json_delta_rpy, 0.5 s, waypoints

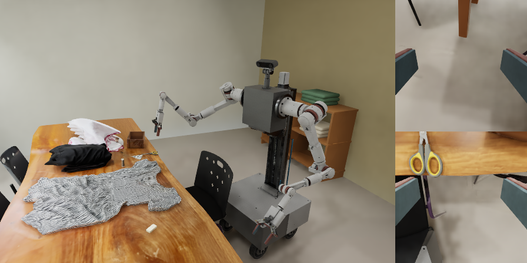R 633 -584 125, 22 -5 -97, -23 -97 0, 78. L 554 477 -165, 76 1 -65, 2 -100 1, 78. Base. Camera 1450 1211 858, -53 -78 -34, -83 56 0

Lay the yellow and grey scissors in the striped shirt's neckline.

{"right": {"rotation": {"roll": 0.0, "pitch": 0.0, "yaw": -0.1}}, "left": {"position": {"x": 0.0, "y": -0.1, "z": -0.1}, "rotation": {"roll": 0.0, "pitch": 0.0, "yaw": -0.1}}, "base": {"forward": 24.7, "left": 6.3, "turn_left": 1.1}}
